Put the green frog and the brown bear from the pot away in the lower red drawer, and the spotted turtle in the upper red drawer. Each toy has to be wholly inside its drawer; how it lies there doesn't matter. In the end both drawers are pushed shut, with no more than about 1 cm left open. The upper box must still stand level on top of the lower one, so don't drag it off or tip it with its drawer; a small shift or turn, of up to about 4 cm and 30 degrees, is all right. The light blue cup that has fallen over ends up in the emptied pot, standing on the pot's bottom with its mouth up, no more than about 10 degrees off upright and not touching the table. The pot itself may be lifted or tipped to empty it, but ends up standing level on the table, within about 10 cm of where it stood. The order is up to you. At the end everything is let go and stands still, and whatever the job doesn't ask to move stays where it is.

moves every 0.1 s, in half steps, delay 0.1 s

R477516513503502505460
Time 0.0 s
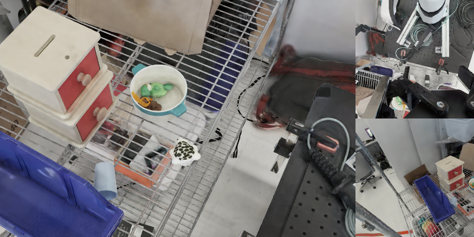C560 R567595306524597510475516405087e665540271

R455530528503502509460
R435544540504504514460
R451538534503504509469
R449542540505506510479
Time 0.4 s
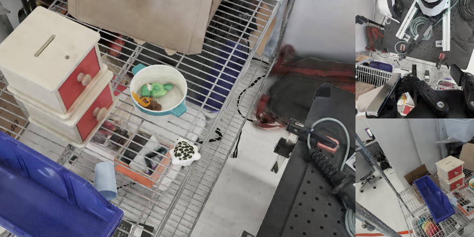C560 R561598309519598511474516405059e663539272

R443542545506506513489
R433546550508506515500
R451536541505504510500
R448538542505504510500
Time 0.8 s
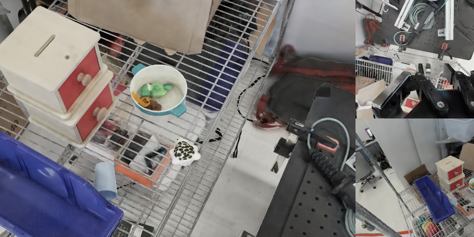C560 R552604314514598512472516405043e659536273

R443540545506506513500
R433546550507506517500
R453536541505506512500
R451538541505506512500
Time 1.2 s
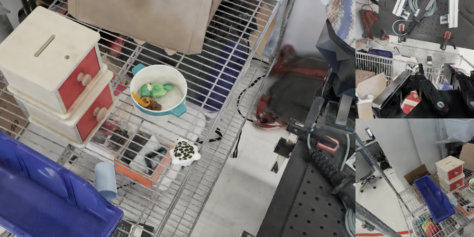C560 R543610319507599514470516406043e654534274

R445540545505506512500
R435546550506506515500
R451538541505504510500
R448540542505504510500
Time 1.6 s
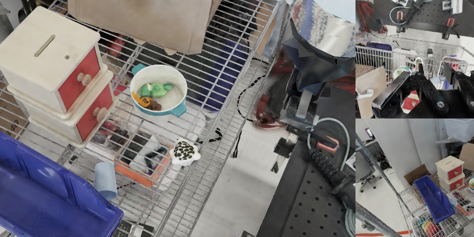C560 R535615324501599515467515407043e648532276

R443540545506506513500
R433546550507506517500
R453536540505506512500
R451540541505504510500
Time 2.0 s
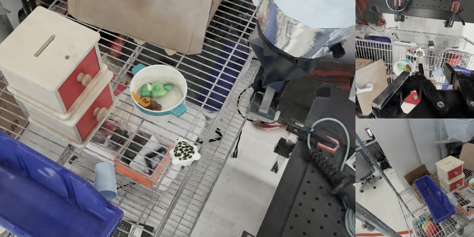C560 R527621329495598517465514407043e641530279

R443540545505506512500
R433544550506506515500
R449536540505504512500
R447538541503504511500
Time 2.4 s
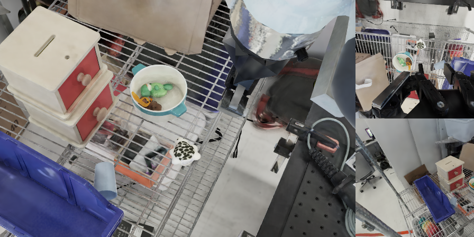C560 R519627334489598519463513408043e634528283

R439538545505504512500
R429542550506506515500
R445532541505506512500
R440534543503504511500
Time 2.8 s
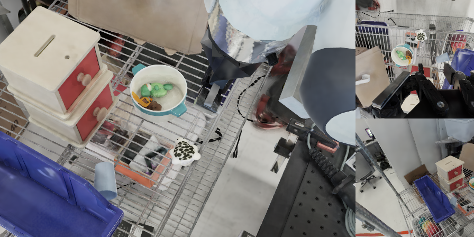C560 R511633339483596520460512409043e627528287

R433536545502504513500
R422538552504506514500
R440532543503504511500
R437536545503504511500
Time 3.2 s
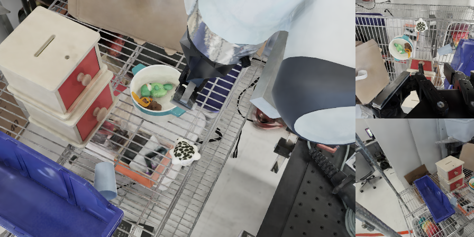C560 R503638344477595521458510410043e619528292

R430538547502504513500
R422542552503506516500
R440532542503504511500
R435536544503504511500
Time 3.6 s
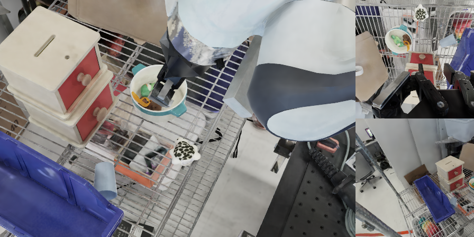C560 R494644349471593522457508410043e610529298

R430538547502504513500
R422542552503504516500
R438534543503504511500
R435538544503504511500
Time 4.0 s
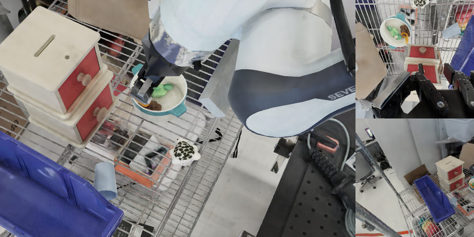C560 R486649354465591524455506411043e602532304

R428540546502504513500
R423540549501504515500
R436534540502504513500
R440534535503504511500
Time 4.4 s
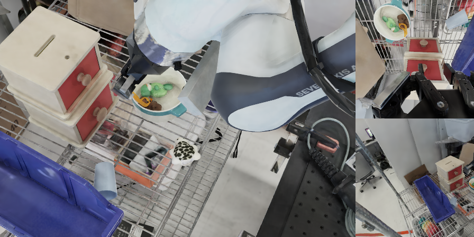C560 R478654360460588524453504412043e594537310

R446528531503502509500
R450522526501502509500
R456518526501502509500
R461516523502502507500
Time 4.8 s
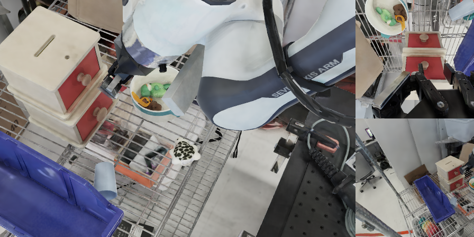C560 R472659363457587525452501412043e587541314

R468514521502502507500
R471512518503502505500
R474510517503502505500
R474508517
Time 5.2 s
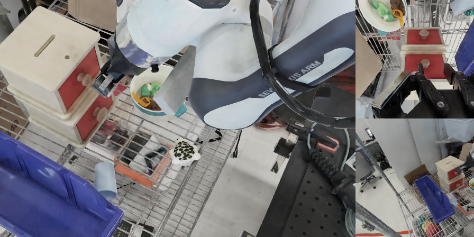C560 R468661365455585525452500412043e584544316

R476508515503500505500
R479506514
R486504512
R489502509
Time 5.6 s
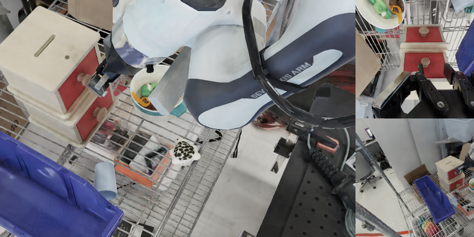C560 R466662366453585525452500412043e582545316

R491500508
R493498508
R493498508
R494500506
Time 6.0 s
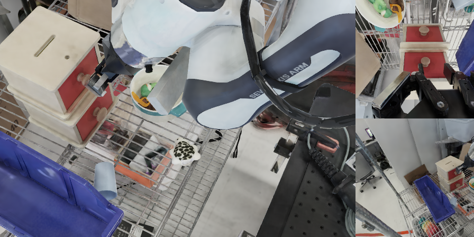C560 R466662367453584526452500412043e582546317

R495500503
hold
hold
hold
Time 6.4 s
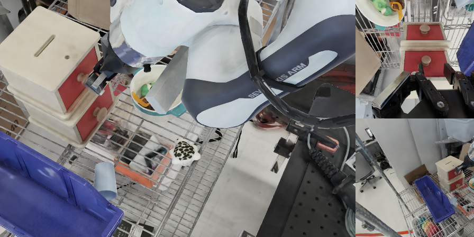C560 R465662367453584526452500412043e581546317

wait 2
R493522508
R484542518500502500500
R476558522
R467564523
R464562520
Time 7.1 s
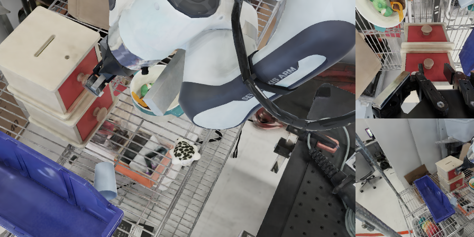C560 R464667369453584527451500413043e578549318

R465554518
R469542517
R472532514
R480520510
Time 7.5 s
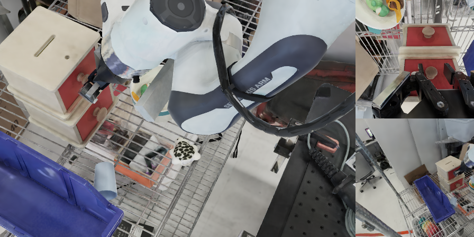C560 R460675372453584526451500413043e572555320

R487510506
R492502504
R497500503
hold
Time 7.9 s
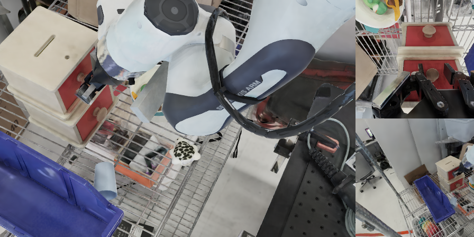C560 R458677372453584527451500413043e570558321

hold
R500500500500502500460
R500500500500502500460
R500500500500502500460
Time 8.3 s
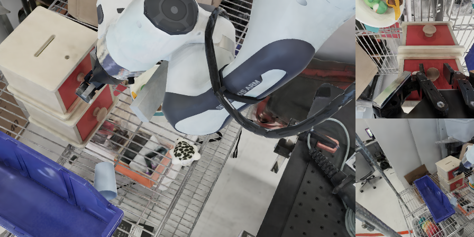C560 R458677373453584527451500413035e570558321

R501500498500502500469
R500500500500502500476
R500500500500502500477
R500500500498500499477
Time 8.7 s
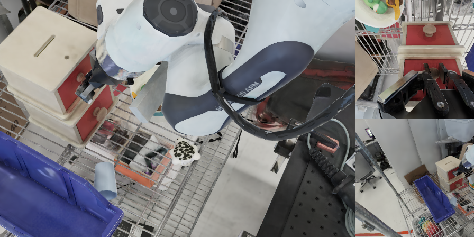C560 R458677373453584527450501413023e570558320

hold
hold
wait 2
R520500490
R539498477
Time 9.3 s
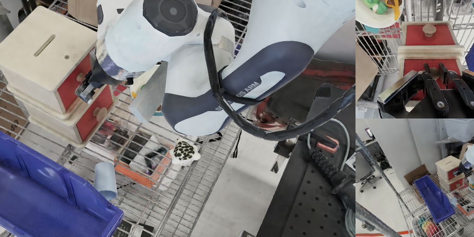C560 R458677373453584527450500413023e570558320

R559498467
R577498456
R586496448
R586496448
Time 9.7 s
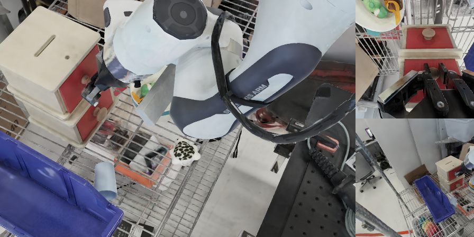C560 R461677371452584527451500413023e571556319

R581494453
R565494462
R557494466
R552494471
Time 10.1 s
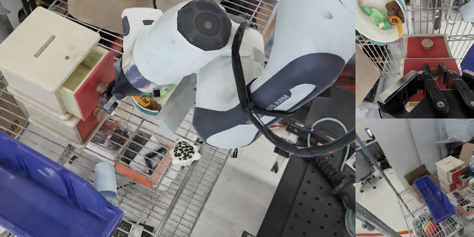C560 R468677367452584527451500413023e573552315

R549494472
R547494473
R545492472
R544492474
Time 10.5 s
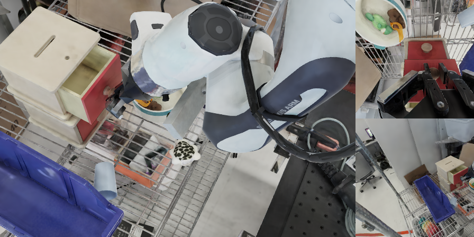C560 R471677365453584527451500413023e574551313

R544492474
R538492479
R533492481
R528492484
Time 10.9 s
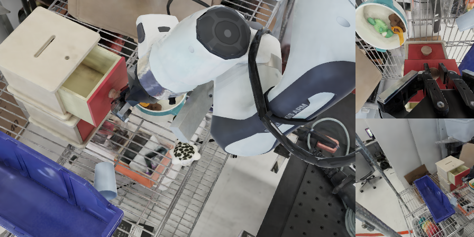C560 R474677363453584527451500413023e574549312

R526492485
R523492487
R521492488
R516492490
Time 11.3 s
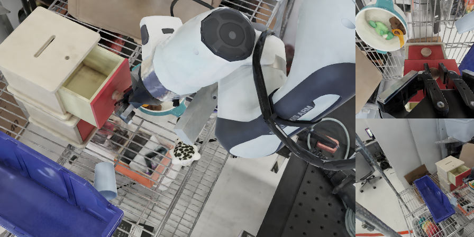C560 R476677362453584527451500413023e575549311

R508492496
R502494501
R497494503
R494494504
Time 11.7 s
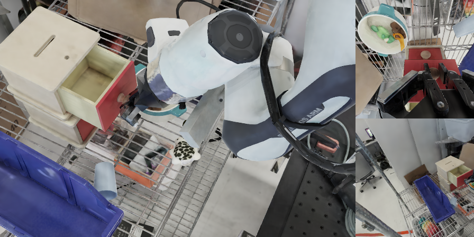C560 R478677361454585526451500413023e576547310

R492496504
R492496504
R492496504
R492496504
R492496504
R492498504
R492498504
R495500503
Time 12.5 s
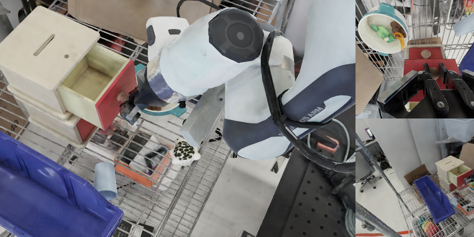C560 R478676361453584527450500413023e577547310

R495502503
R497502501
R497504501
R497504501
R497504501
R498504499500500500517
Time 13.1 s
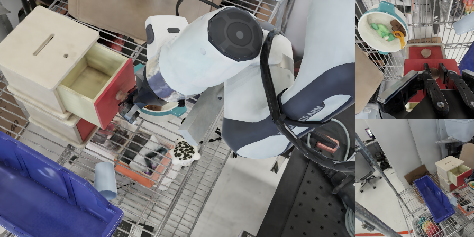C560 R477676361453584527450500413023e577547310

R498504499500500500517
R498504499500500500517
R501508498500500500510
R505510497
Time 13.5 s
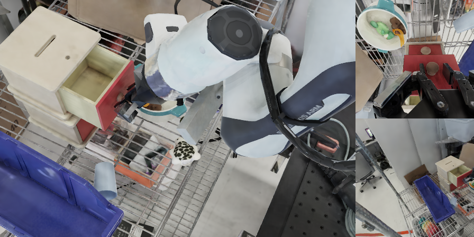C560 R476675362452584527450500413040e577547310

R505512497
R505510497
R504506499
hold
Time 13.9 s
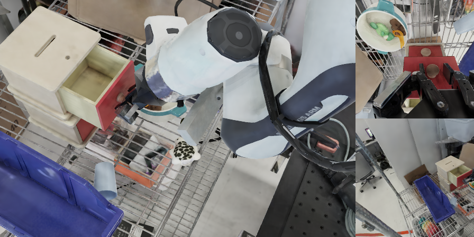C560 R477676362453584527451500413040e576548310

hold
hold
R522474484491504489540
R545452472482508477540
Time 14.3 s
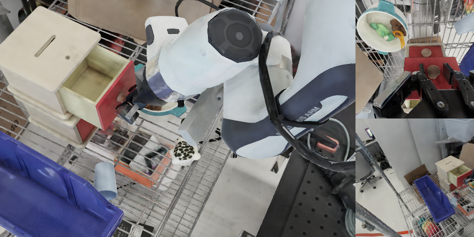C560 R477676362453584527450500413041e577547311

R561456467475520475540
R570458472474530477534
R573488475473534479525
R572524467471538480515
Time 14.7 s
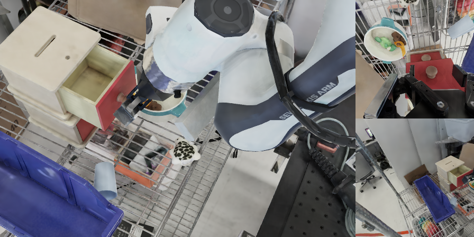C560 R482673359463590521441495420076e584543314

R563548468471540480506
R557558472473542481500
R549564478473544481500
R542568480475546481500
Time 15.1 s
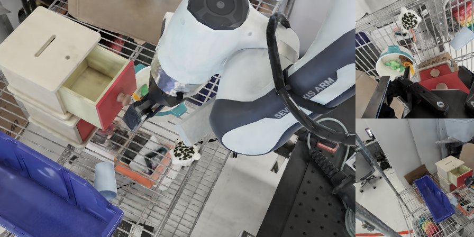C560 R490679356474595515425491434087e586542314

R538572481475546481500
R531572483477546480500
R516550489482532484500
R511544491484530484500
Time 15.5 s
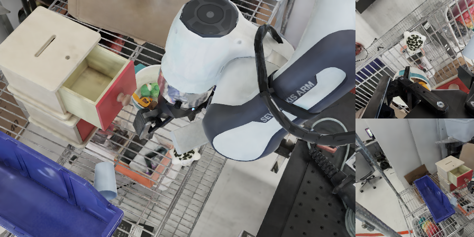C560 R497690354485598509412491454087e582545316

R511540493486530485500
R513538492486530485500
R509528492490522486500
R507524492491518489500
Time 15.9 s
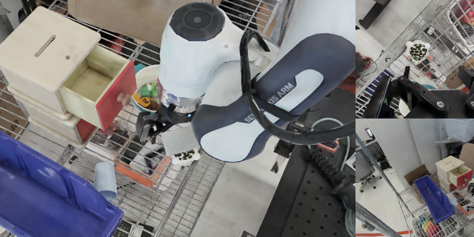C560 R499696353491599505406493467087e579548318

R506520494493516489500
R507518492493516489500
R509518492493514489500
R507518492493514489500
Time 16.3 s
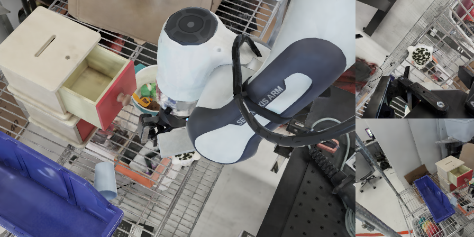C560 R500699353494600504403496475087e577550319

R507518492491514489500
R506516494491514489500
R504512493492510491500
R502506494494506494500
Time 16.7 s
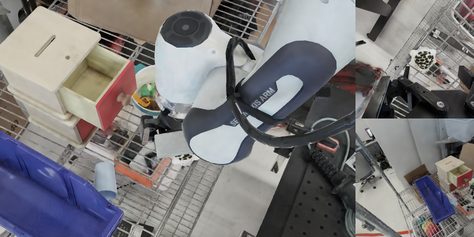C560 R502702353498600502402498481087e575552319

R500502494496504494500
R500498494496504494500
R500496494496502494500
R501496492496502494500
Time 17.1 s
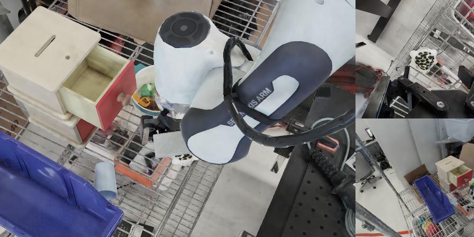C560 R502703353498600502402499482087e575552319

R500496494
R499498496
hold
hold
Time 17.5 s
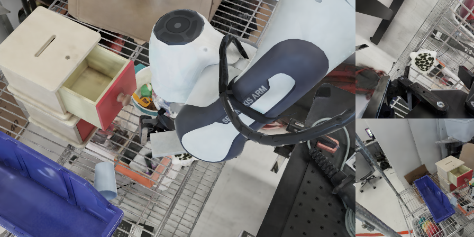C560 R502702352500600500401500483087e574552319

hold
hold
R500526500500496500500
R499552502500492500500
R497568503499492502500
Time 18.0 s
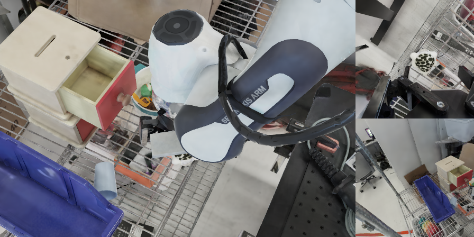C560 R502703352501600499401501483087e574553319

R494574506501492503500
R489566507503494505500
R489556509503494505500
R488536511504494506500
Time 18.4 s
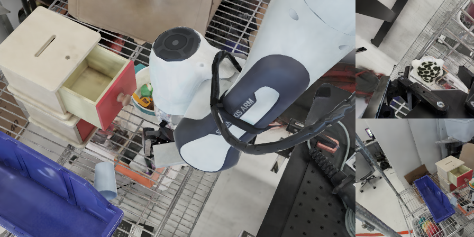C560 R503713351503600498402502482087e570559321

R488518511504496506500
R488506511504496506500
R489500509504496506500
R491498508504496506500
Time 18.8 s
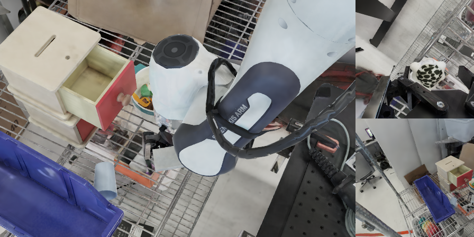C560 R503716351503600498402502481087e568561322

R494500506504496506500
R496500505503496503460
R501502503501496503460
R504502501502498501460
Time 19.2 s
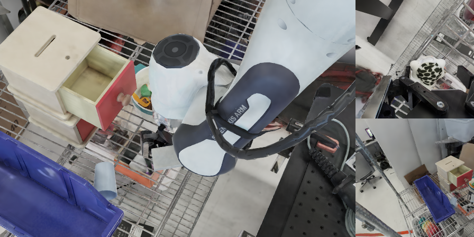C560 R501716352501600499402501480074e568562322

R504500501502498501460
R504500499500500500460
R505500497500500500460
R505498497500500500460
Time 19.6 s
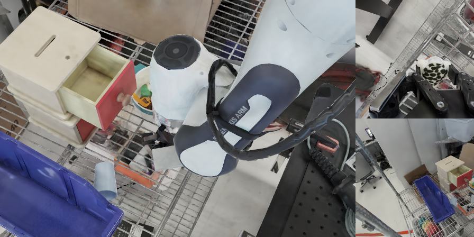C560 R501717353500600500402500479052e567562322

R503498497500500500460
R503498499500500500460
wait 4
R503450499498498499490
R503406499498494499490
